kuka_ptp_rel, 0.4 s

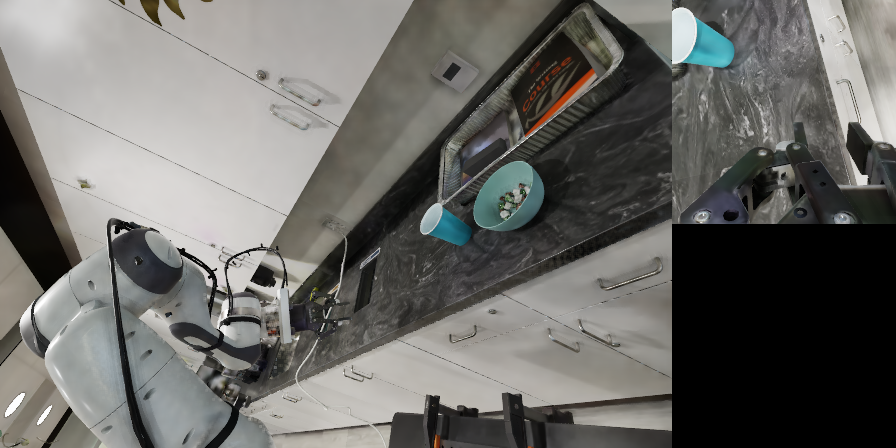R joints -26 26 79 -132 -64 107 15, 400 278 216, 36 -45 -82, -87 16 -47, 36. Camera 70 -543 529, 57 80 -20, 25 -40 -88

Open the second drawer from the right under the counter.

PTP_REL {A1 12.25, A2 6.72, A3 -9.59, A4 3.73, A5 -0.40, A6 -4.08, A7 6.89}
GRIP(36.3)
